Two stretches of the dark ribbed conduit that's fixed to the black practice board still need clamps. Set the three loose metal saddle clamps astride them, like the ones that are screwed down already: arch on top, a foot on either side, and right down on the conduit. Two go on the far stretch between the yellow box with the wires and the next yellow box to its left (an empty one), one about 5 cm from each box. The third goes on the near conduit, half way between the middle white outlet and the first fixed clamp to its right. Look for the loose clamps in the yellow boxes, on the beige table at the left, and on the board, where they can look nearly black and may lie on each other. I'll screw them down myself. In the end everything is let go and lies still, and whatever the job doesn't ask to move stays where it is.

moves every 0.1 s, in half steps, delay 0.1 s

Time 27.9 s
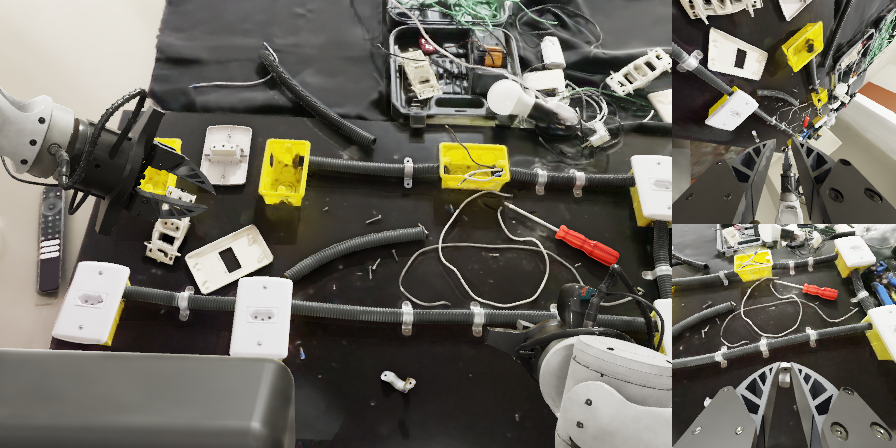C560 R563675313508582557598505479013e606581229 L468650345573569504546447572029e371598280

R447490519530480494500 L567488506501524510500
R447492519530480494490 L567490506501524510500
R449492521530480492490 L565490506501526510500
R451492521530482492504 L566490504501526512500
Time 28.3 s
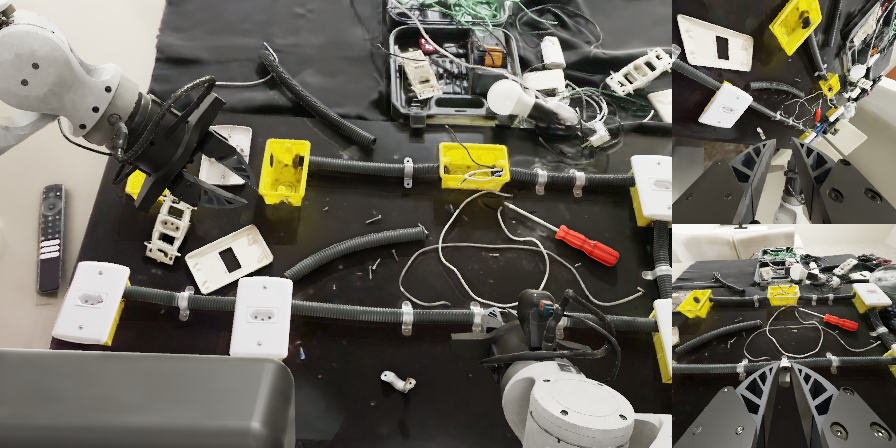C560 R553672319503565576600502494013e607585235 L480648346566575492562452562029e382600294

R451492523532482492500 L565490506501524512500
R451494523532480492490 L566488504501524510500e572460562
R451494521529480490490 L564490504501524510500e576450557
R453492523529482490504 L563488508501526514500
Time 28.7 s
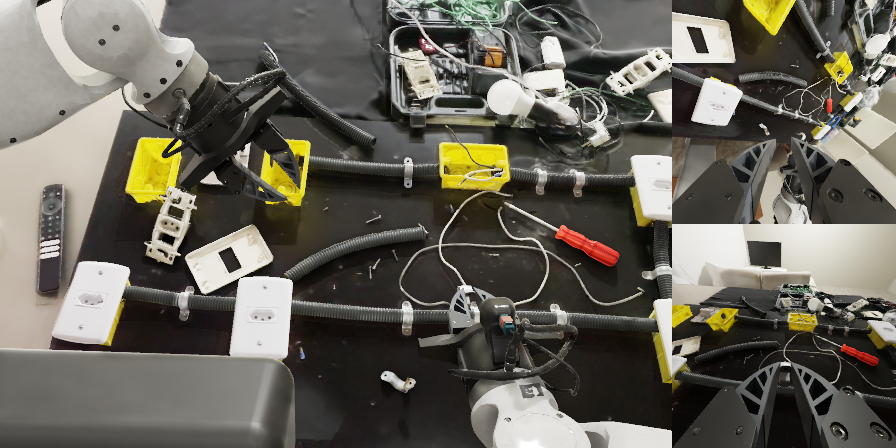C560 R543669324496545589600495507013e606593244 L492647346558579480575458551029e396597306

R451492525532482492500 L563488506501526514500
R453492525532482492500 L566492502501524510500
R453492523532480492490 L564496500501522510500e592456530
R453492525531480490490 L558512494499516508500e579458521
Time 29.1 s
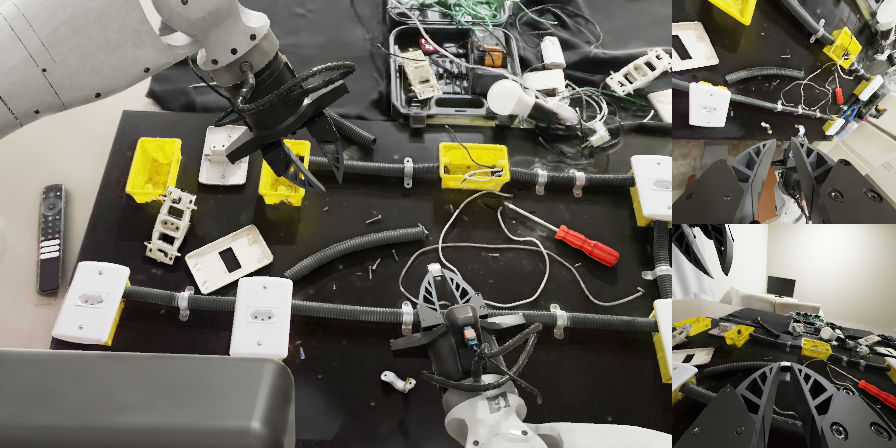C560 R533666330485523596597486518013e604601253 L504646347546584471586465536029e414591315

R459494523527484490504 L544522495503512508500
R473496516518490495500 L526520494500506504500
R479496513514492497500 L519520491
R481492513516492497500 L513524491e510488501
